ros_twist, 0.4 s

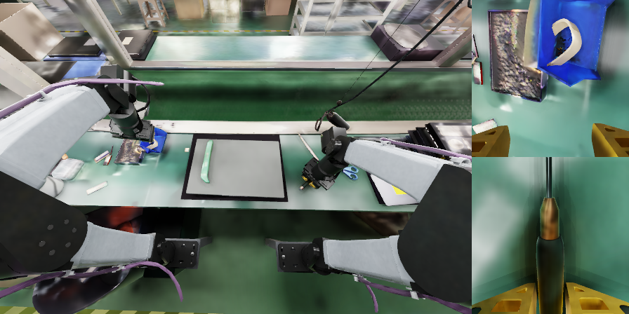R 249 -276 12, -1 -1 -100, -77 -64 2, 13. L 351 350 154, 19 40 -89, 9 -91 -39, 50. Camera 68 -3 561, 45 3 -89, 2 -100 -2

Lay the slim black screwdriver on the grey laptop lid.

right_twist: {linear: {x: 0.018, y: 0.137, z: 0.179}, angular: {x: -0.07, y: -0.68, z: 0.62}}
right_gripper: {position: 0.000}
left_twist: {linear: {x: 0.000, y: 0.000, z: 0.000}, angular: {x: 0.00, y: 0.00, z: 0.00}}
left_gripper: {position: 0.050}
